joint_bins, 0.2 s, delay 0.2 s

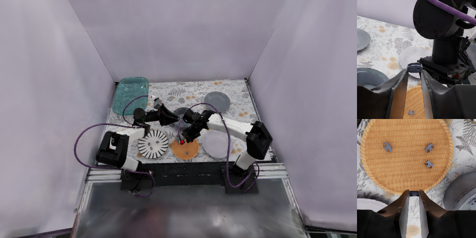R joints 52 94 70 -52 -24 -73, 179 -17 102, -17 42 -89, 80 59 12, 15. L joints -17 83 32 71 70 -33, 249 57 236, 5 -99 10, -97 -2 24, 20. Camera -179 38 941, 51 1 -86, -2 -100 -2

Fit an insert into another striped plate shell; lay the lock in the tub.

113 121 123 137 104 140 0 125 130 125 131 125 131 0
